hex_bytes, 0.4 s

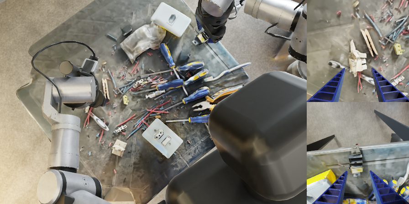R 175 1230 465, 0 100 -1, 55 -1 -84, 51. L -205 1222 243, 5 99 16, 96 0 -27, 59. Camera 1276, 0 98 19, 100 0 0

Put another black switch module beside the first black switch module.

8487BA9488217FB7D481C8008008008008008006AE
